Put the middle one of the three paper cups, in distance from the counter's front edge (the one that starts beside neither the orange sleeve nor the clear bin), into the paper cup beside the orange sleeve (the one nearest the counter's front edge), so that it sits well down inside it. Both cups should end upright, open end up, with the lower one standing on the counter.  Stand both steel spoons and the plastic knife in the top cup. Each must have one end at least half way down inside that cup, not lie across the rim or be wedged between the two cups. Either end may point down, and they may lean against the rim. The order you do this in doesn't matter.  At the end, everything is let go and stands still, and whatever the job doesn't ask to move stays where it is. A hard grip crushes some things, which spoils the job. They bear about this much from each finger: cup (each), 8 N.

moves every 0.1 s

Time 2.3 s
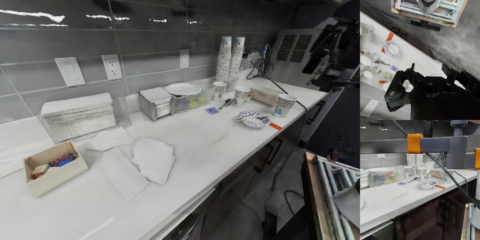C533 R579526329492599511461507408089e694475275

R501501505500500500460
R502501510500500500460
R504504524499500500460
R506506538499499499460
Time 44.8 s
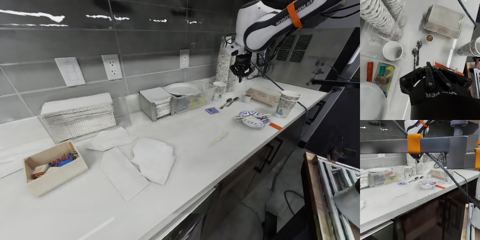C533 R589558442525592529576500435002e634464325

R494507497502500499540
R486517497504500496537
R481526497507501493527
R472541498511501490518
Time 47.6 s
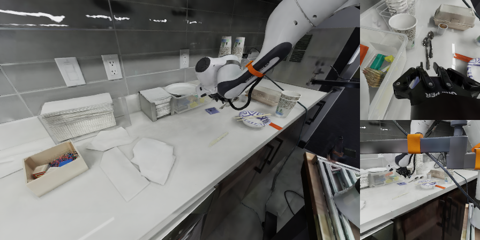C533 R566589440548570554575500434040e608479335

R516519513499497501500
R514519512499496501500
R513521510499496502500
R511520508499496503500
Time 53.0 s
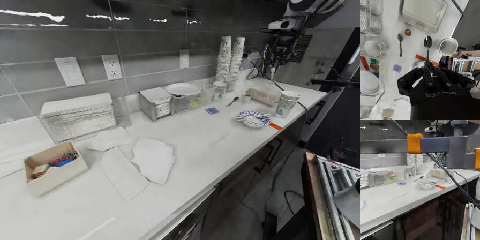C533 R624541425496600498577502437014e653459310

R560469457479494518490
R550474463482494516490
R542477468484494514490
R526481476488494511490
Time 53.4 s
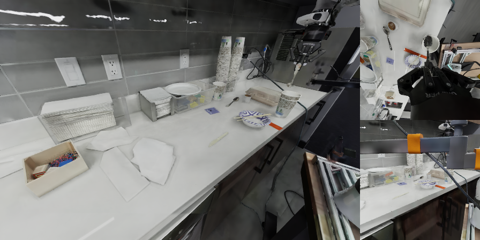C533 R643537414482597482577503436014e657459308

R514483483491494508490
R502485490494494506490
R496486494496494504490
R493487496497495503490
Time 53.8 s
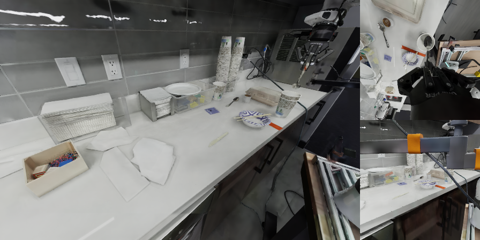C533 R646536412478595478578503437014e658459308

R493487497497495503490
R493487496497495503490
R494486496498495503490
R495488497498496502490
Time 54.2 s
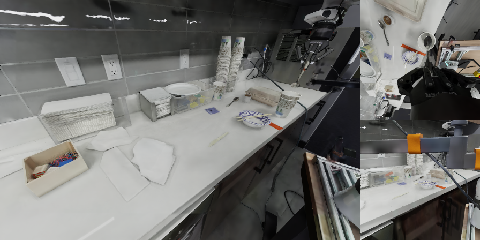C533 R645534412477594476579504439014e658459309

R497492497498497501490
R498496498
R498500499
hold
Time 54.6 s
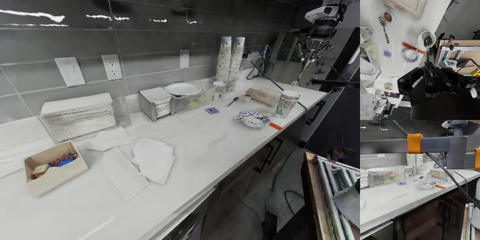C533 R645533411477594474580503441014e657459310

hold
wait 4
R500504499
R500508499
R499520499
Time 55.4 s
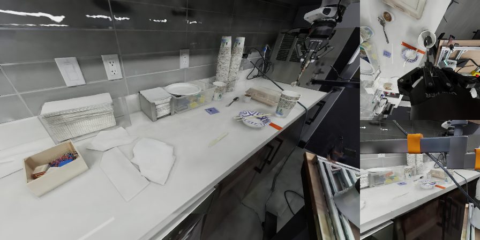C533 R645533411477594474581503441014e657459310

R499532499
R499545501
R500553502
R500542502
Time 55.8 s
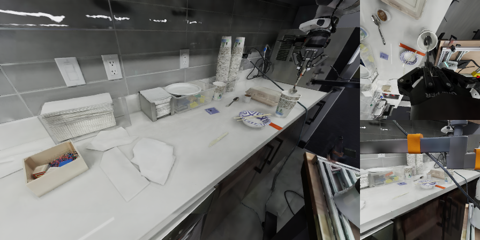C533 R644544411478594472581501441014e656459312

R500540501
R501536502503501501490
R501533502503501502490
R501531501503501502490
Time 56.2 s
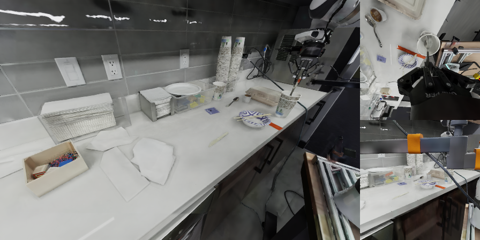C533 R644553411478593472581501441014e655459313

R501527501503501501490
R501524501
R500520501
R500517502
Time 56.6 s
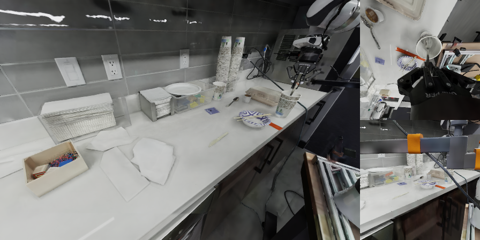C533 R644558411478594472580502441014e655459314

R500516502
R500516502
R500515502
R501515501
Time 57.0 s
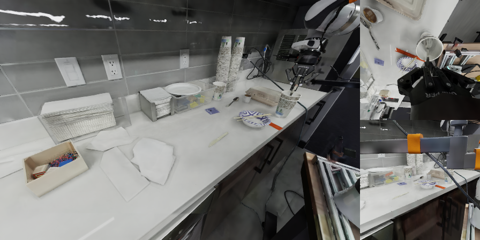C533 R644560411478594473580502440014e655460315

R501514501
R501512501
R501510502
R501508502
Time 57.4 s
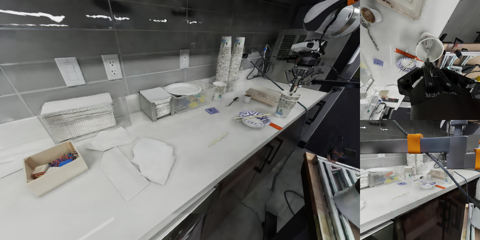C533 R644562411478594473580502440014e654460315

R501507502
R501507502502500501514
R500507502502500501513
R500506501502500501513
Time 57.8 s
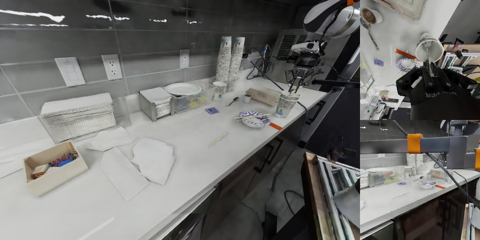C533 R644563411477594474580503440024e654460316

R500504500501500501505
R499502499
hold
hold
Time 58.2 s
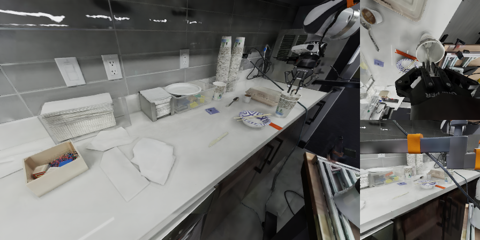C533 R644564411477594474580504441027e655460316

hold
hold
hold
hold
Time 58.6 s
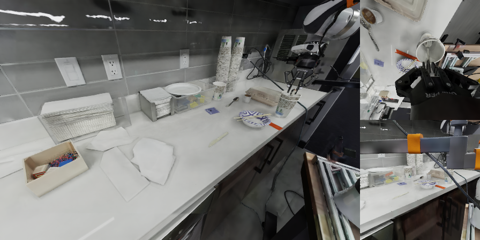C533 R644564411477594474580504441027e655460315

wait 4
R500496500
R500493500
R501484500
R501476499
R499464500501501498500
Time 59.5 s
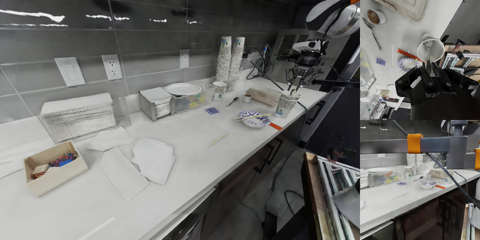C533 R644561412475594476580506441027e656459313

R497455500501501496500
R490454503504502492513
R484456506507502488513
R474469511512504483511
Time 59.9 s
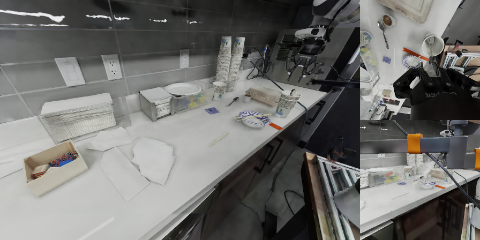C533 R640548414480596483580506440039e658459308

R466481516516505480500
R459499522520506477500
R455515523522506477500
R454529523522506477500
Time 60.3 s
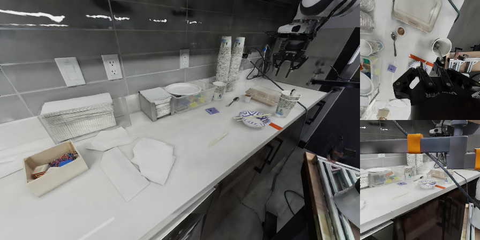C533 R627546421500600503578502438040e656458304

R455537524523506477500
R455544526523506478500
R453549529523506478500
R451554532522506480500
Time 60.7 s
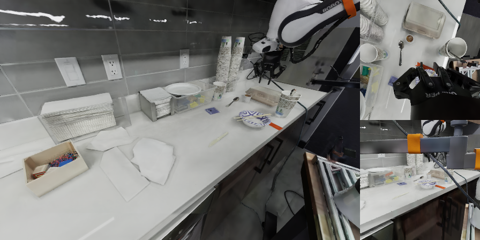C533 R613557427523594526576500434040e649459308

R449557534521506481500
R448558536519506483500
R447557539518506484500
R445552543516505486500
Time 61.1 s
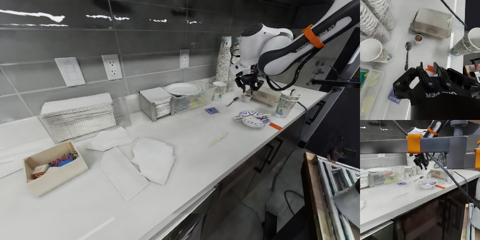C533 R598573433539582541573500432040e636463322

R444549544514505487500
R451541541511505489500
R456533538510505491500
R467523532507504493500
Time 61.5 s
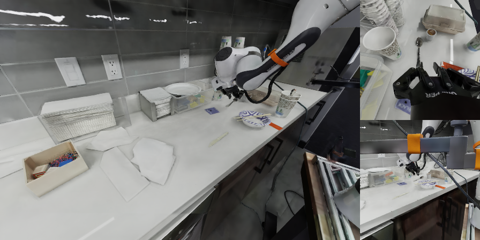C533 R583585441546575548572500431040e622471334

R477514526506503494500
R487507520505503495500
R494503515504503496500
R498501511503503497500
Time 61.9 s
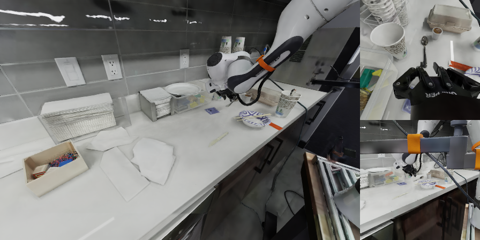C533 R579588445548573549572500430040e617476338

R500501508503502497500
R501502507503502497500
R502503506502502497500
R500503505502502498500
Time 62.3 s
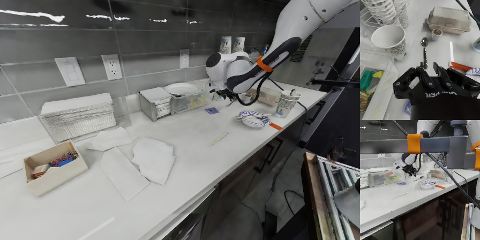C533 R579587446549572549571500429040e616477339

R499503504
R500502503
R501500502
hold
